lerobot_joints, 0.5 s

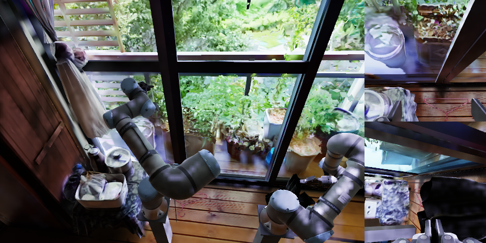R joints -135 -151 -94 -77 140 -70, 375 -603 332, 17 90 -39, 9 -41 -91, 9. L joints -44 -54 -111 -86 70 42, 374 394 910, 46 -1 -89, 1 -100 2, 88. Camera -560 -2 1703, 73 16 -67, 15 -99 -7
{"right_j1.pos": -135.1, "right_j2.pos": -151.3, "right_j3.pos": -94.0, "right_j4.pos": -77.1, "right_j5.pos": 139.6, "right_j6.pos": -69.7, "right_grip.pos": 11, "left_j1.pos": -43.5, "left_j2.pos": -53.8, "left_j3.pos": -110.9, "left_j4.pos": -86.3, "left_j5.pos": 70.0, "left_j6.pos": 42.0, "left_grip.pos": 100}

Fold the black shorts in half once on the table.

{"right_j1.pos": -137.4, "right_j2.pos": -157.9, "right_j3.pos": -84.0, "right_j4.pos": -87.5, "right_j5.pos": 139.2, "right_j6.pos": -74.9, "right_grip.pos": 0, "left_j1.pos": -43.5, "left_j2.pos": -53.8, "left_j3.pos": -110.9, "left_j4.pos": -86.3, "left_j5.pos": 70.0, "left_j6.pos": 42.0, "left_grip.pos": 100}
